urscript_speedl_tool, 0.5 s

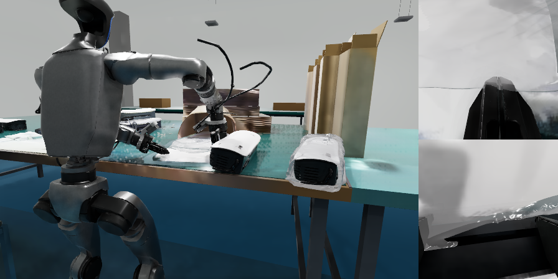R 43 179 852, 14 98 12, 34 -16 93, 82. L -156 197 835, 91 41 6, 7 -1 -100, 0. Camera 222, 0 18 98, 100 -1 0

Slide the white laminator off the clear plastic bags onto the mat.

speedl(in_tool([-0.057, 0.002, 0.016, -0.08, 0.00, -0.04]), a=5) # right
rq_move(0) # right
speedl(in_tool([0.000, 0.000, 0.000, 0.00, 0.00, 0.00]), a=5) # left
rq_move(255) # left
